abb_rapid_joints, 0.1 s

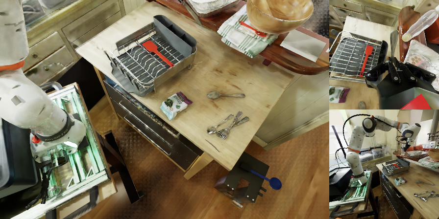R joints 27 30 -25 -83 48 104 53, 675 233 313, -6 57 -82, 90 38 20, 11. Camera 242 -420 777, 22 40 -89, 88 -47 0
MoveAbsJ [26.7,30.1,-24.6,-83.0,48.3,104.2,52.5], vmax, fine, tool0;
g_MoveTo 11.5;

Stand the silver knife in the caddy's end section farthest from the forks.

MoveAbsJ [28.9,30.4,-21.2,-82.3,54.0,102.9,66.0], vmax, fine, tool0;
g_MoveTo 0.2;
